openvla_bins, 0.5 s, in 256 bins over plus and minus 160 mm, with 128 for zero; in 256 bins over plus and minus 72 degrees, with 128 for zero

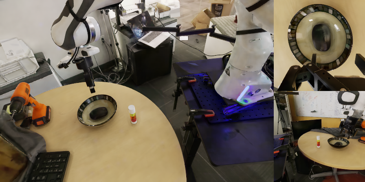R -219 -10 762, 17 89 43, -26 -38 89, 78. Camera 641, -9 -71 -70

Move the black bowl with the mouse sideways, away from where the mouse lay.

124 126 158 118 134 128 127
